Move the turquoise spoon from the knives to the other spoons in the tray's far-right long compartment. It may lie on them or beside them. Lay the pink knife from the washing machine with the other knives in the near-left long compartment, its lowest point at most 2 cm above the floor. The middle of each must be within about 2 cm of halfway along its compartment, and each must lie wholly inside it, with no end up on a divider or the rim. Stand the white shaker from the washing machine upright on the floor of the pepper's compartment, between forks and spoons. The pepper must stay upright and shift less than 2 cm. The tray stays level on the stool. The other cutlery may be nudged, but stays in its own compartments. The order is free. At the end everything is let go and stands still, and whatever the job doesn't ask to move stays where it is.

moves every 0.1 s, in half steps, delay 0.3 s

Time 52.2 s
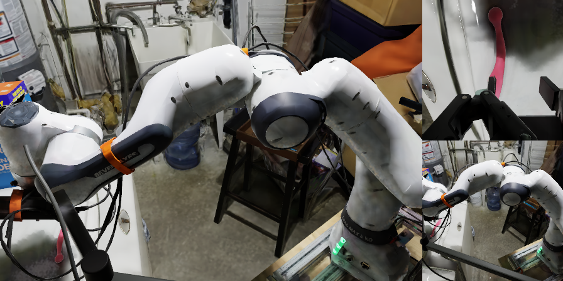C539 R403669383483598513402484488052e532580381

R522490502499502492500
R522490502499500492500
R520490501497500493500
R517490500
R511492500
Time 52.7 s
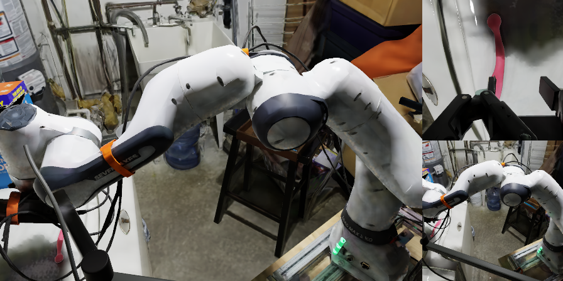C539 R404669382484598513402485489052e532579380

R507496497
R505500496
R502504495
R502504495
R501504497
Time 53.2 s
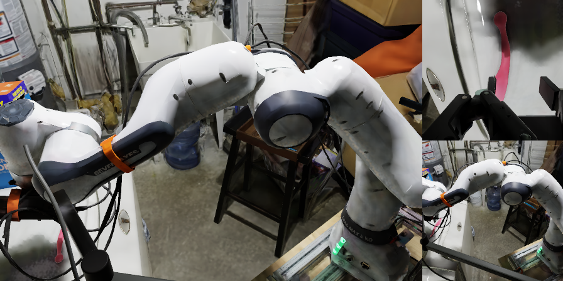C539 R406667383486598514401487490052e533578380

R501504497
hold
hold
hold
hold
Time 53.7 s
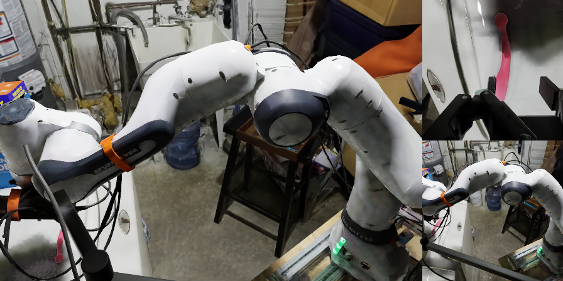C539 R406667382486598513401487490052e533578381

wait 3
R497518508501500497500
R495538515504500494500
R493564524504500490500
R487586531506500487500
R480568525504500490500
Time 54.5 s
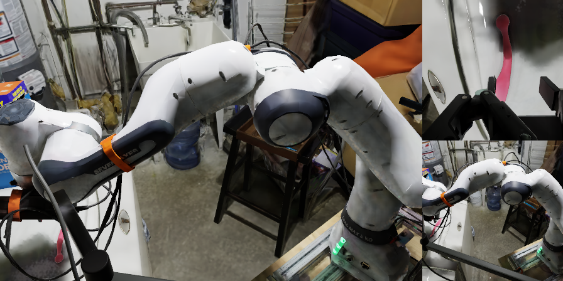C539 R407669383487598512401488489052e532580381

R471562520505500491500
R471554514506500493500
R471554509
R470556506
R473550507
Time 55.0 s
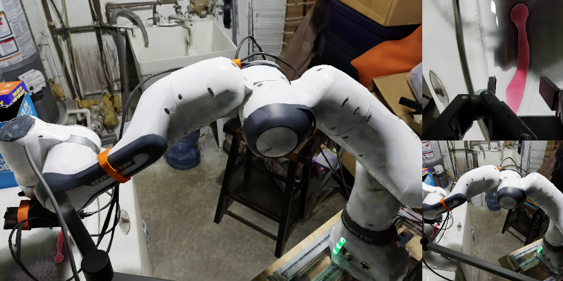C539 R407681387495599513401496489052e528587382

R474542506
R478526504
R480514504
R480504504
R483502505
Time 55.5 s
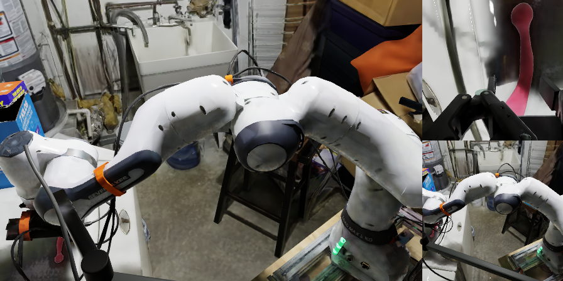C539 R406690387496599514401498489052e525594382

R484502504503500503460
R487502505503500501460
R487500505503500501460
R489502504503500501461
R493502503503500501470
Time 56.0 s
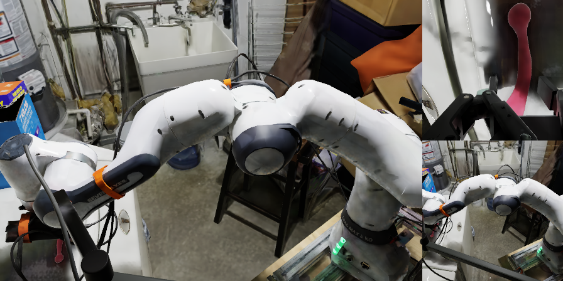C539 R405690387496599514401497489039e525596382

R494502502501500502479
R499504503501500502480
R501504502503500501480
R501504502503500501480
hold
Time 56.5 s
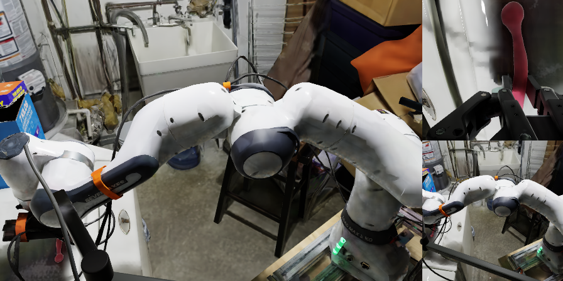C539 R404690387495599514401497489020e524598382

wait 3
R503486501
R507468501
R515438505
R522408506
R538380519
R556364532
R571368543
R582378549498498494490
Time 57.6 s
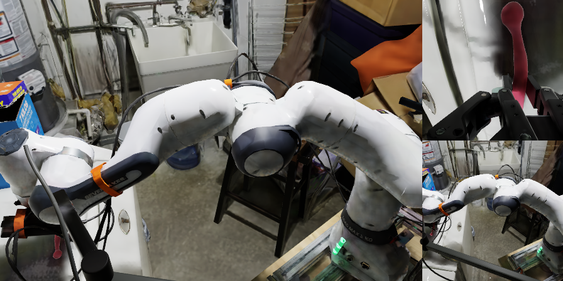C539 R403683389493599516401495489020e526593382

R582398545497498493490
R578416538497498493490
R567436523497498493490
R556452512498496494490
R544466502498496494490
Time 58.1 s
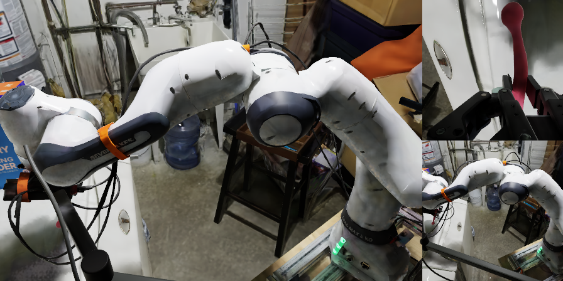C539 R409664398493598516401494490020e532579384

R535474497
R528476495
R526478496
R524476495
R522476496
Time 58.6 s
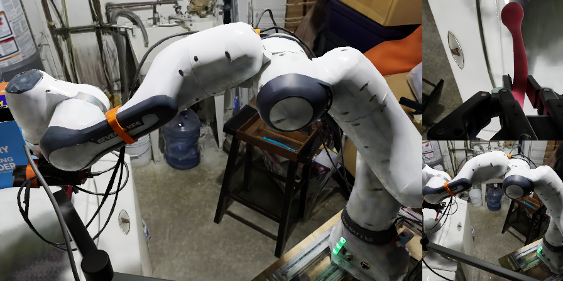C539 R413661400494599516401496490020e536573385

R517482495
R511490496
R505500496
R497504499
R494506502
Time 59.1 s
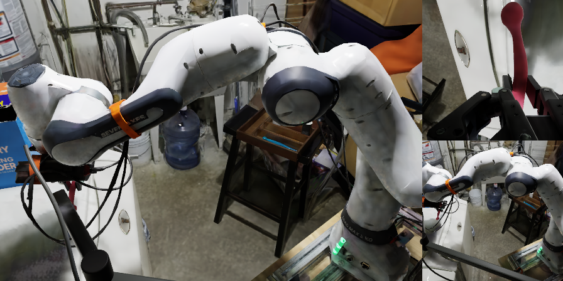C539 R416658400495599515401497489020e538570385

R493504503
R493504503
R492504501
R493504499
R493504499
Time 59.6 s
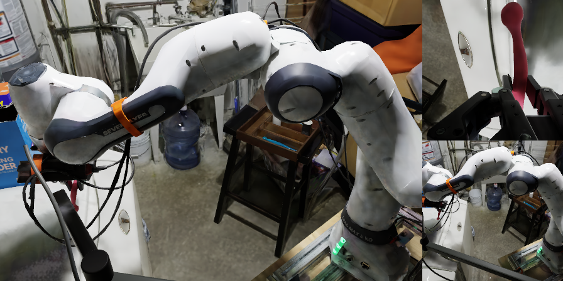C539 R417658400495599515401497489020e538570386

R493502499
R492502501
R492502501
R492500501
R492498501
R494498500
R496498501
hold
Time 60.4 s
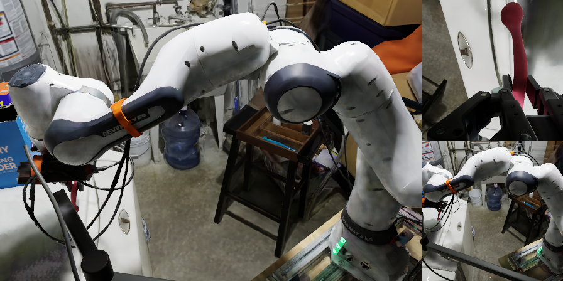C539 R417659400495599515401497488020e538570386

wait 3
R500502506e501500502
R503506518e500500506
R504512537499496498490e500500515
R507520562499494498490e499502524
R512528584497490497490e499502535
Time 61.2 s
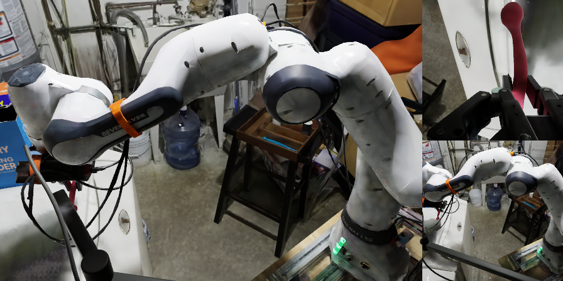C539 R416658400495599515401497489020e538571387

R516536606495486498490e501502545
R523544622495484498490e504500552
R532550636493482499490e507500560
R544556644491480499490e511498566
R557560654489478500490e516496573
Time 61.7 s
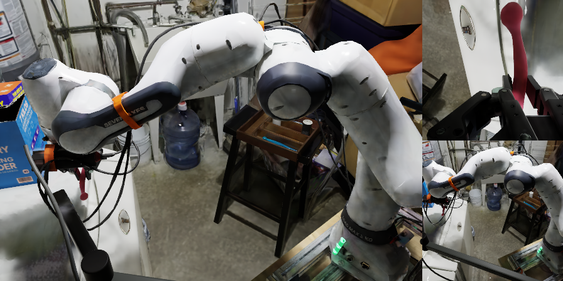C539 R418663418497599515401500484020e537572393

R571564661488478498490e522496577
R584566667487476499490e526496582
R596568671487474501490e532496586
R609570672486474503490e539496588
R622570671487474505490e546494587
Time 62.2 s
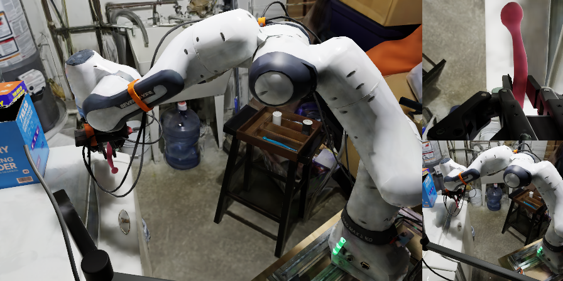C539 R429674453499599513404503471020e539574407

R636572668489474504490e552496587
R649570663490472506490e558496587
R660570654490472508490e566496584
R671570643492472507490e571494581
R680568633493472509490e576494577
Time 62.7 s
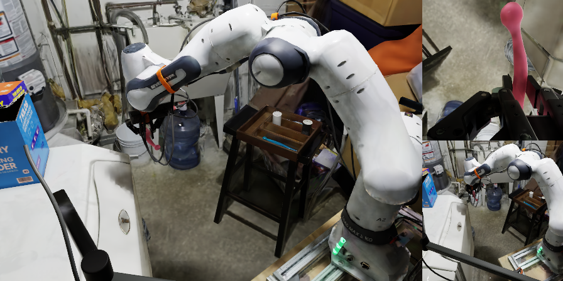C539 R453688493499600508410502456020e546576425

R685566620496474510490e580494571
R689562608496474510490e584494566
R692560594497474510490e588494560
R693556578500474511490e591494554
R689554565502476510490e592494547
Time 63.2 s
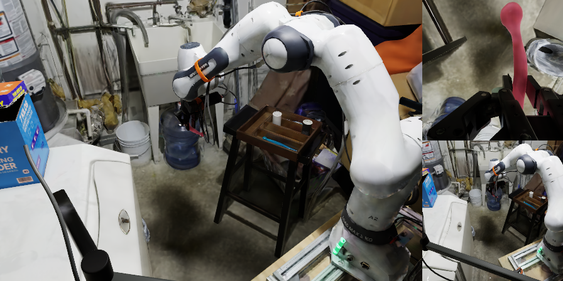C539 R490702525496600505419499441020e560578442

R686550551502478510490e592494541
R679546539504478509490e589494534
R670542527504480509490e586494526
R661538516506482509490e582492521
R649534507506482509490e578492516
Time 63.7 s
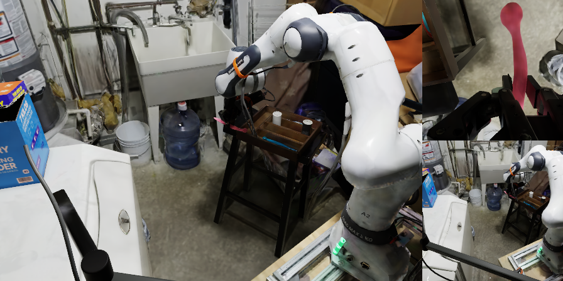C539 R531713543492600505429498430020e577580453

R636530500507484506490e573492510
R620526493507486506490e565492506
R603522489507488506490e557492503
R585516486507490506490e549490500
R567512484504492505490e540490497
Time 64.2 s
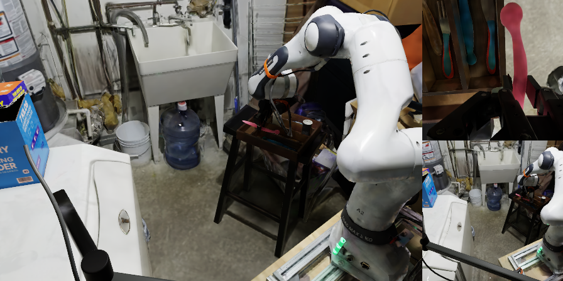C539 R563721548490599506437499422020e591581458

R547506483504494505490e531490496
R526502483504496505490e519488494
R507498484e509488494
R496496484
R492494486
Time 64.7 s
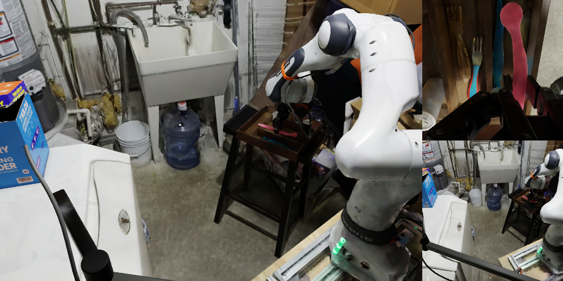C539 R578724548489599507442500419020e599582459

R494494485
R497494486
R499494486
R500492489
R501488491
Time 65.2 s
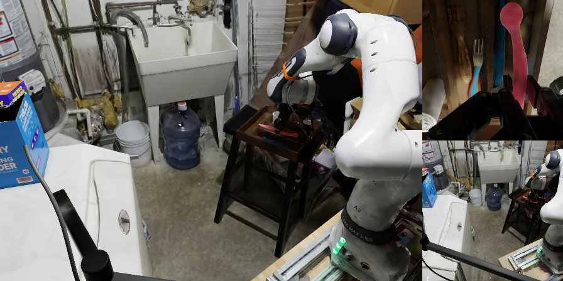C539 R577725548487599508442500418020e600582459

R500488496
R501490497
R501496497
hold
hold
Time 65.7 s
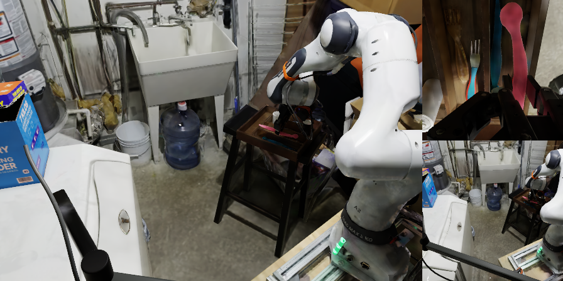C539 R577724546487599509442500418020e600581458

hold
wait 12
R500522504
R499540507
R499560509
R499568513
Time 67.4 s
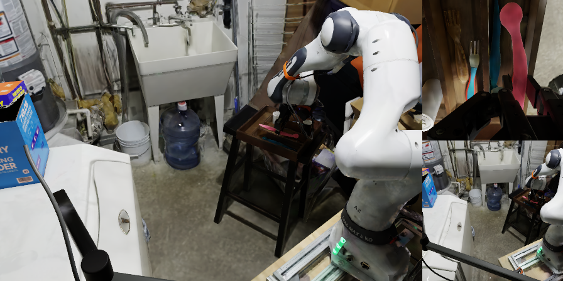C539 R577724546487599509442500418020e600581459

R498568516
R498552518
R499542520
R499532520
R500528517
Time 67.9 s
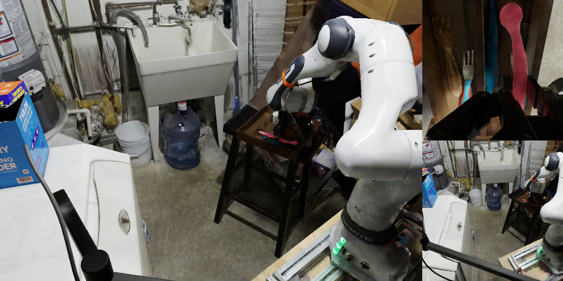C539 R577734544487599507442498418020e600587461

R500526517
R499526513
R501520513
R501520513
R501520513
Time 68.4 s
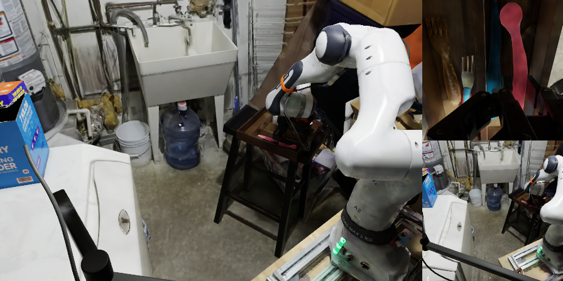C539 R577739545486599507442498419020e600591463

R501518513
R501514513
R501510513
R501506513
R501504513
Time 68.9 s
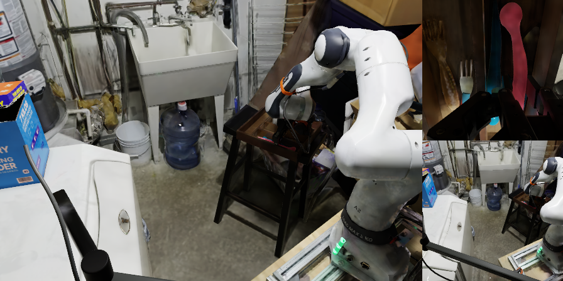C539 R577742545486599507442498419020e600594464

R500504511503502497514
R500504506501500497507
R501504502501500497507
hold
hold
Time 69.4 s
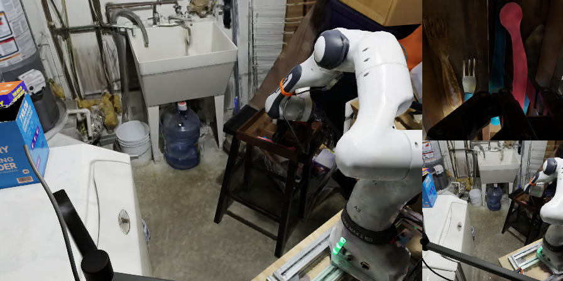C539 R577743547486599508442499419027e600595464

hold
hold
hold
hold
hold
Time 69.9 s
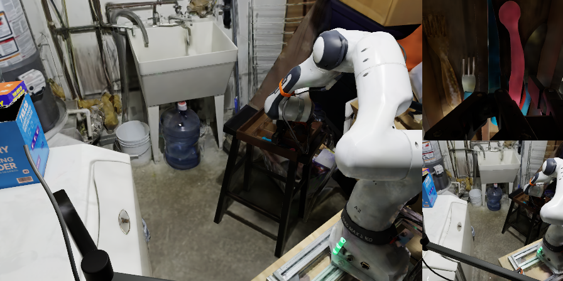C539 R577743547487599509442500418027e599595465

hold
hold
hold
hold
R503478501
R503456501
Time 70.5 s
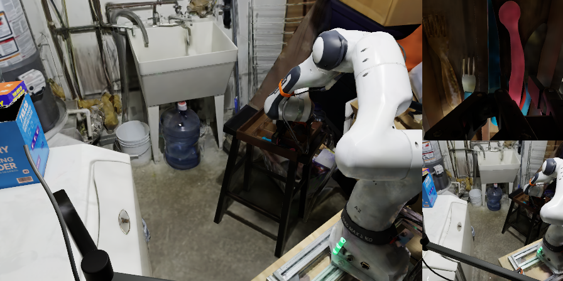C539 R577743547487599509442500419027e599595464

R503418503
R503382501
R501354502495500498500
R501338504491500495500
R500348496489500494500
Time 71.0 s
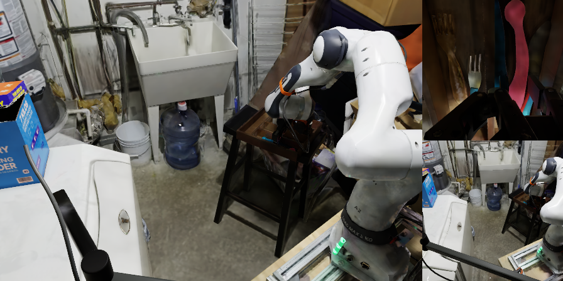C539 R578738550488599511441502419027e599591463

R498368490487498494500
R495404483488498496540
R494432479490498497540
R493460477491498499540
R492476475493498499540
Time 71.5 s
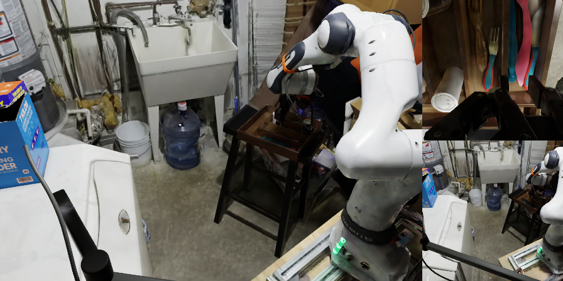C539 R579714555491599509441502419030e598580458

R492484475493498499538
R490484476494498500529
R490484476494498500520
R490484476492498501512
R491484478494498500500
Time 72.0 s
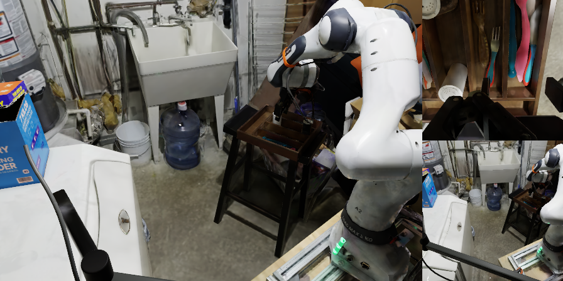C539 R580711556492599509441502419073e598577456

R493484483
R496488489
R498494490
R498500494
R499504496
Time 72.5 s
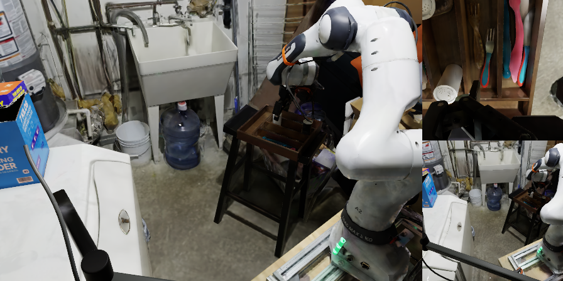C539 R579709553492600506442500419084e597576455

R498504501
R497502503
R498500505
R498500505
R498500505
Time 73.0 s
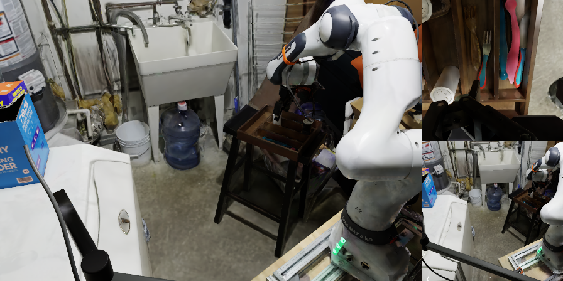C539 R578709552492600505442500419084e597575455

R498500505
R498500505
R500500504
R500500506
R500500506
R500500506
R500500506
R500502504
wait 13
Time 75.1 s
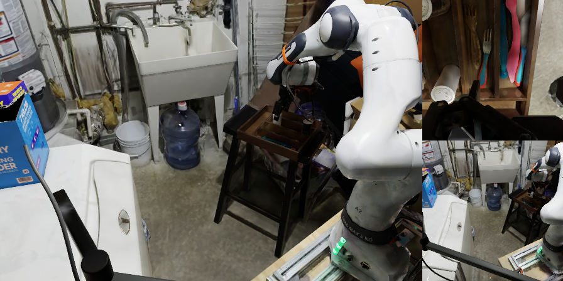C539 R578709552492600505442500419084e598575455

done
